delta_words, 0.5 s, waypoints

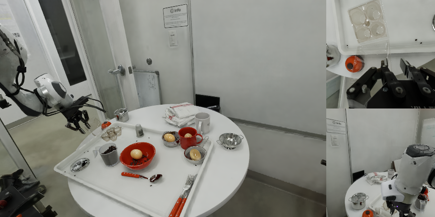R -497 488 840, 28 96 10, -52 24 -82, 32. Camera 583, -6 44 90, 99 13 0

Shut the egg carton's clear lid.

R right 2 down 7 away 8 tipaway 2 cw 1 close 31
